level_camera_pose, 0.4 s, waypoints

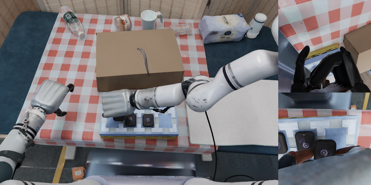R -57 623 272, 0 100 0, -100 0 5, 39, tips -5 90 127, -14 123 156, -17 76 90, -33 82 79, -47 83 64. L -244 616 314, 45 88 16, 20 -27 94, 74, tips 30 82 134, 44 144 144, 33 86 79, 49 84 69, 60 88 52. Camera 723, 2 87 50, 100 -2 0
R486656318500600500400500505039t500500500i500500500m500500500r500500500l500500500 L439654329545588516520473594074t500500500i500500500m500500500r500500500l500500500

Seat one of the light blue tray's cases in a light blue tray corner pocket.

R481659316500600500400500501019 Li500501500
